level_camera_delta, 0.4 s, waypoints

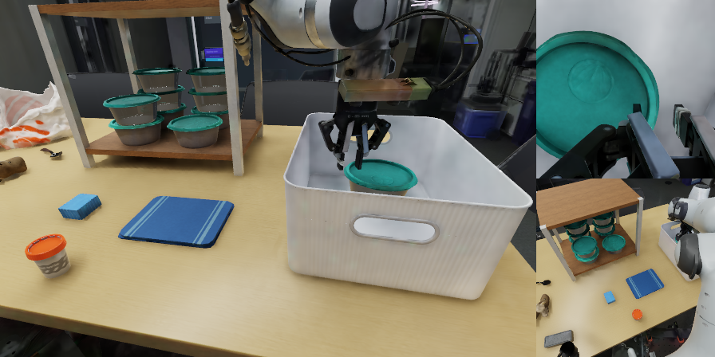R 164 247 545, 0 100 0, -100 -1 -7, 35. Camera 338, -1 46 89, 100 2 0

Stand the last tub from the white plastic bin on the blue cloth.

R501520501501501499499
